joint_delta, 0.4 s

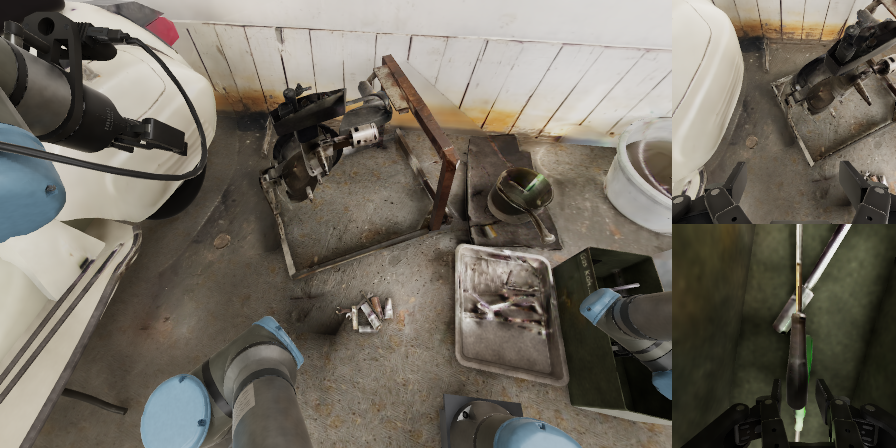R joints -133 -127 -130 -15 90 -49, 229 -678 47, 0 0 -100, 10 -100 -1, 37. L joints -46 -53 -110 -85 72 41, 372 340 617, 49 2 -87, 0 -100 -2, 88. Camera 73 0 939, 49 10 -87, 11 -99 -5

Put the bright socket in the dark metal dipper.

R499529498474500499499
